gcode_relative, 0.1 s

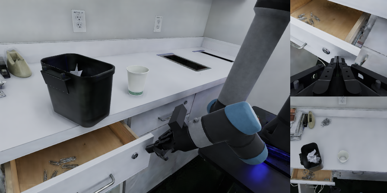R 272 453 -73, 63 33 -70, 46 -89 0, 1. Camera 30 754 329, 62 -61 -49, -66 -75 11

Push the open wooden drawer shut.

G91 G1 X4.6 Y-0.5 Z0.2 A0.0 B0.0 C-0.5 S0.4
